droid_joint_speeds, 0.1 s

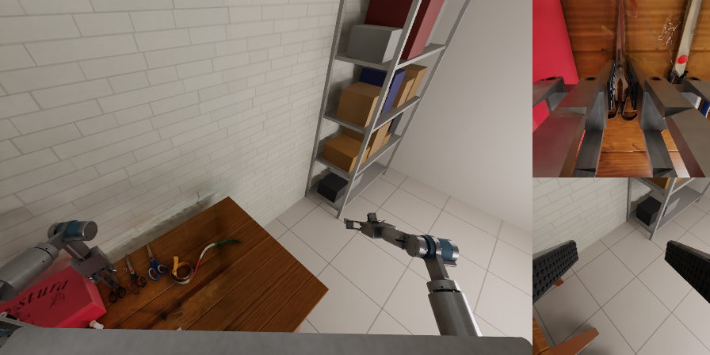R joints 111 -76 -87 -78 19 52 -9, 628 -382 196, 74 3 -67, 3 -100 -1, 93. L joints -106 -62 105 -58 -33 72 -39, 421 633 21, -1 0 -100, 67 -74 0, 12. Torso joints 221. Base. Camera 49 3 941, 75 0 -66, 1 -100 1

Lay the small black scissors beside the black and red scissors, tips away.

[0.00, 0.00, 0.00, 0.00, 0.00, 0.00, 0.00, 0.01, -0.01, 0.00, 0.00, 0.02, 0.00, -0.02, 0.01, 1.00, 0.000, 0.000, 0.000, 0.00]
